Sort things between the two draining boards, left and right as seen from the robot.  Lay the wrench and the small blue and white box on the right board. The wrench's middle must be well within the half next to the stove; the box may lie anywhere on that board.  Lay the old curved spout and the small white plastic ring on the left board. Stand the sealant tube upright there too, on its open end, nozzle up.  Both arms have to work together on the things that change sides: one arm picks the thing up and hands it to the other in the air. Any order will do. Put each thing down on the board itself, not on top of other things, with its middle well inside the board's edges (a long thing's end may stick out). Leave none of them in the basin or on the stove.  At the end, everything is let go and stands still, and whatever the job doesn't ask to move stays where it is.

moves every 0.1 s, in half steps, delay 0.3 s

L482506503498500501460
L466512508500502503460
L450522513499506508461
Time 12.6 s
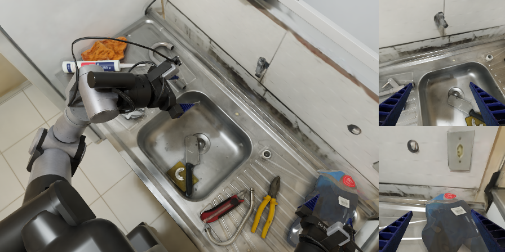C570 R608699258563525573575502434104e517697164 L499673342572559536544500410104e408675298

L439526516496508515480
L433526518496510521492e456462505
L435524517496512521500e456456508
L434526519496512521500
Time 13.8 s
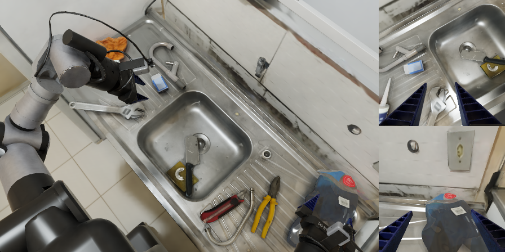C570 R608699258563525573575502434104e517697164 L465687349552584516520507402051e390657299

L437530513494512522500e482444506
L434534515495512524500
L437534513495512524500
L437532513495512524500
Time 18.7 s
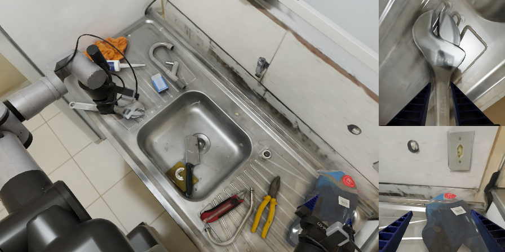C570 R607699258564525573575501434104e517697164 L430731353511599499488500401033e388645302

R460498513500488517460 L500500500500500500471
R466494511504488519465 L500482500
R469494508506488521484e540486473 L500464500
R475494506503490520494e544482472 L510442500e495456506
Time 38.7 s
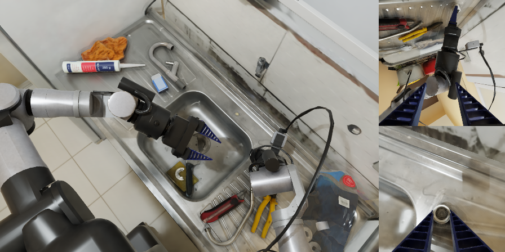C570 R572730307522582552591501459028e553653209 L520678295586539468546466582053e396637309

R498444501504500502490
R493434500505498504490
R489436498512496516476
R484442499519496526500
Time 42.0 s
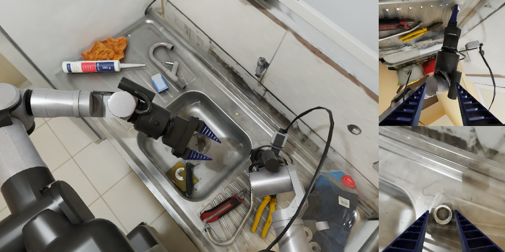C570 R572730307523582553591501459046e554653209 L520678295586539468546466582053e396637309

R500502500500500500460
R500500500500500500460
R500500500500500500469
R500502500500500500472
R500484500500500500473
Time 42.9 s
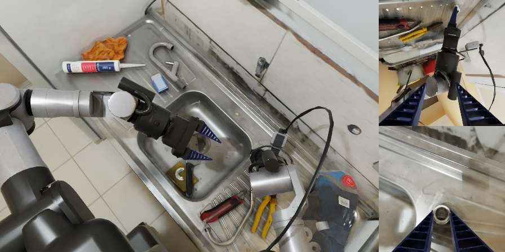C570 R572729306523582552591500460028e554653208 L520678295586539468546466582053e396637309

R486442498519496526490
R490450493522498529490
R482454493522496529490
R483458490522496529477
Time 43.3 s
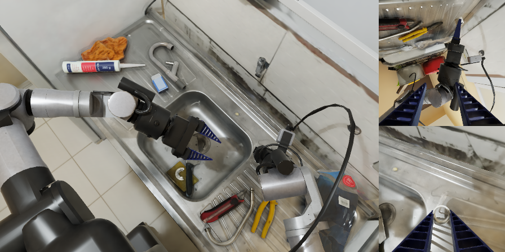C570 R571717306515580558592511461028e560649203 L520678295586539468546466582053e396637309

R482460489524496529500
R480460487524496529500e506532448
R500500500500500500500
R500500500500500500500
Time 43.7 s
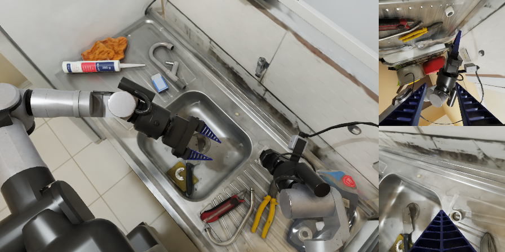C570 R567708304496571570587536468000e565650193 L520678295586539468546466582053e396637309

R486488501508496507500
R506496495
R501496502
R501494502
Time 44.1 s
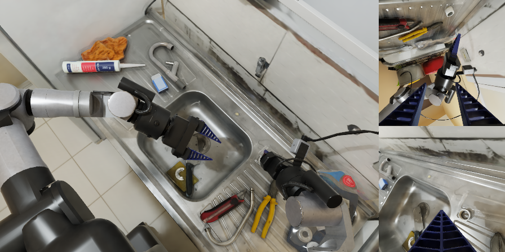C570 R564705303490567574585545472000e565653188 L520678295586539468546466582053e396637309

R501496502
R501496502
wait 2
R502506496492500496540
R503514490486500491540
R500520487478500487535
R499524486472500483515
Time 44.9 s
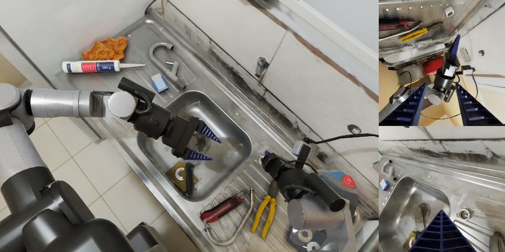C570 R565705303490567574585545472006e565653188 L520678295586539468546466582053e396637309

R499522488471500482505
R500524487471500482500
R500522487471500482500
R500524487470500480500
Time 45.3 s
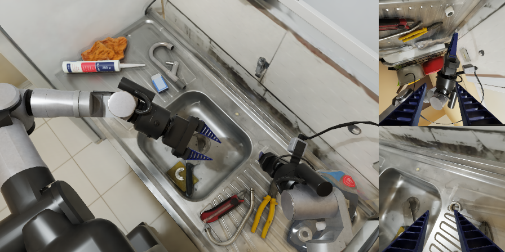C570 R566709300498579562588530464046e565649194 L520678295586539468546466582053e396637309

R503526490471500482500
R504530489472500483500
R508540501483500490500
R508546514495500496500
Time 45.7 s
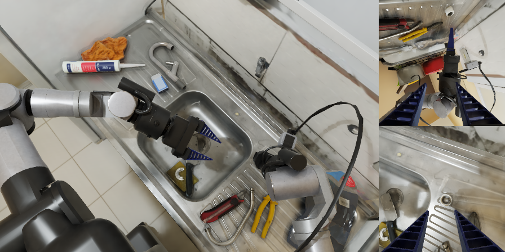C570 R566714297510590543591510460046e560644204 L520678295586539468546466582053e396637309

R511542512
R504526505
R502522503
R502524506
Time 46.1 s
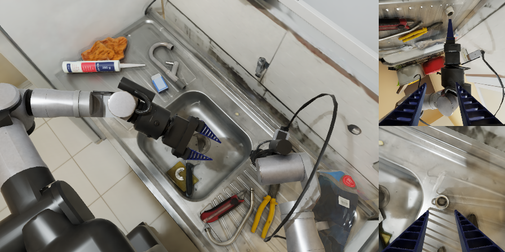C570 R567721298515592535591501459046e554645213 L520678295586539468546466582053e396637309

R501524504
R502520503
R502518503
R502516503
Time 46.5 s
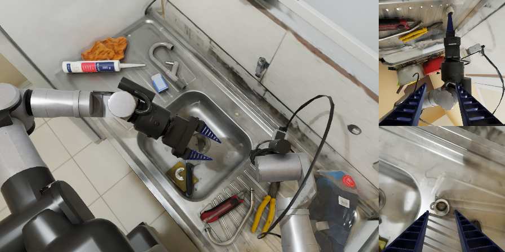C570 R568726300515593535591501459046e551647215 L520678295586539468546466582053e396637309

R500516503
R500516503
R498512501
R497506500
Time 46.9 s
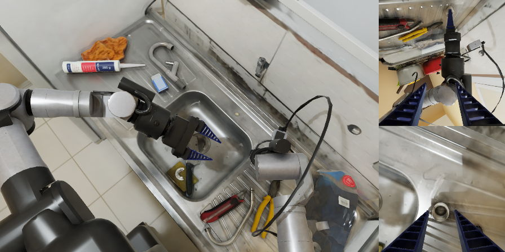C570 R569729301515592535591500459046e549648217 L520678295586539468546466582053e396637309

R497504500
R497504500
R497502500
hold
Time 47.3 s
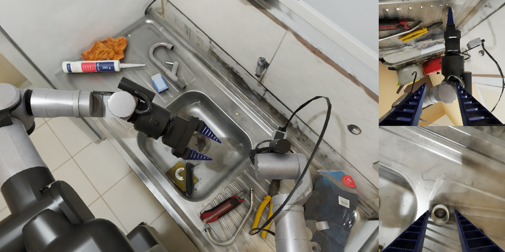C570 R569730301515593535591500459046e547649218 L520678295586539468546466582053e396637309

hold
R497502500
R499504498
R500504500
R500504500
R500504500
R500504500
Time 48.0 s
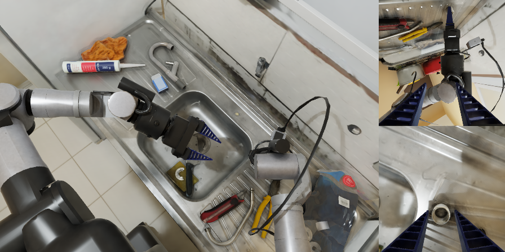C570 R569731301515593534591500459046e547649218 L520678295586539468546466582053e396637309

R500504500
R503504500
R503504500
R502504499
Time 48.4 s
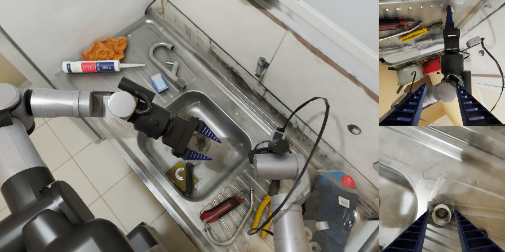C570 R569732301515593534591500459046e547649218 L520678295586539468546466582053e396637309

R500500500
hold
R500498500
hold
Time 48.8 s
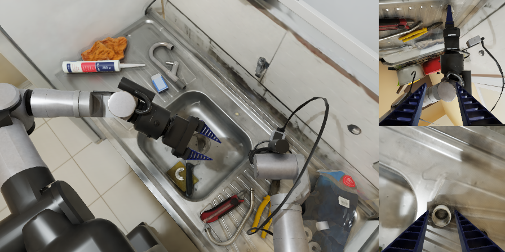C570 R569732301515593534591500459046e547649218 L520678295586539468546466582053e396637309

R500498500
R500496500
R500496500500500500495
R503496500500500500495
R503498500500500500492
R500498500500500500492
R500498500500500500492
R500500500500500500492
